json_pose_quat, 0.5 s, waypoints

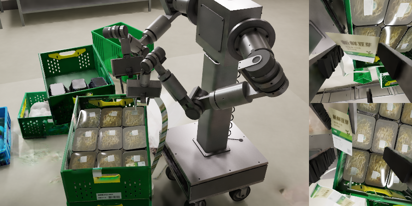R 461 3 949, 3 38 -92, 100 -9 0, 77. L 426 74 903, -3 -38 -92, 96 -28 8, 53. Camera 869 1471 1905, -28 -77 -56, -94 34 0
{"right": {"position": [0.461, 0.003, 0.949], "rotation": [0.132, -0.724, -0.662, -0.143], "gripper": 0.077}, "left": {"position": [0.426, 0.074, 0.903], "rotation": [0.148, 0.788, 0.583, -0.129], "gripper": 0.053}}

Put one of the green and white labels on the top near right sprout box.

{"right": {"position": [0.462, 0.004, 0.950], "rotation": [0.134, -0.721, -0.665, -0.141], "gripper": 0.076}, "left": {"position": [0.466, 0.047, 0.898], "rotation": [0.127, 0.711, 0.669, -0.173], "gripper": 0.047}}
